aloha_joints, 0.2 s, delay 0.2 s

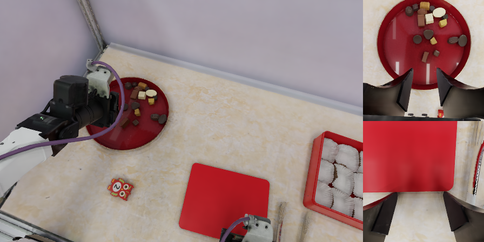R joints 54 71 24 -14 32 39, 192 -159 20, 65 2 -76, 9 -99 5, 89. L joints 2 86 59 -14 1 1, 411 319 142, 75 1 -66, 1 -100 0, 45. Camera 152 1 750, 43 15 -89, 33 -94 0
[0.032, 1.496, 1.030, -0.245, 0.023, 0.015, 0.51, 0.946, 1.248, 0.420, -0.247, 0.563, 0.687, 1.00]

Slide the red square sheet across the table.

[0.032, 1.504, 1.016, -0.205, 0.009, 0.006, 0.51, 0.657, 1.401, 0.492, 0.033, 0.279, 0.278, 1.00]
